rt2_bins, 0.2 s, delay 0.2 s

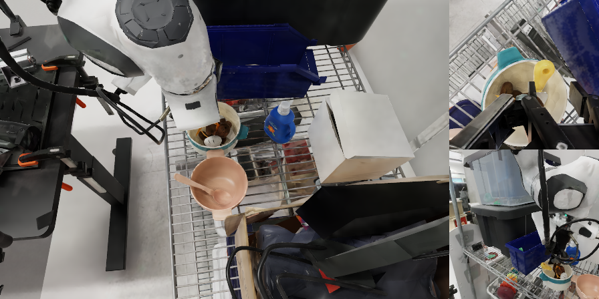R 664 -34 111, 8 37 -92, 58 74 35, 42. Camera 689 -403 611, 2 45 -89, 100 -6 0

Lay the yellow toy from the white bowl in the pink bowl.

0 128 129 127 128 128 127 134
